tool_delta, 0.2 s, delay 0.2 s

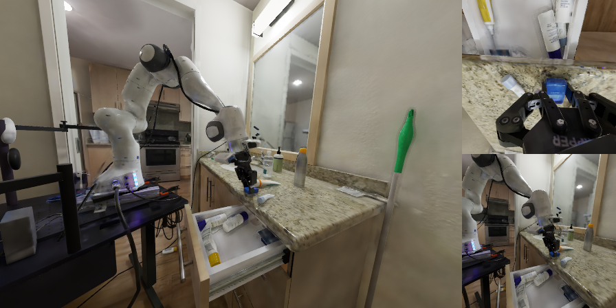R 86 214 525, 27 96 2, -42 10 90, 39. Camera 232, 1 13 99, 100 -5 0

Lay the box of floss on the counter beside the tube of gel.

R500500500500500500516
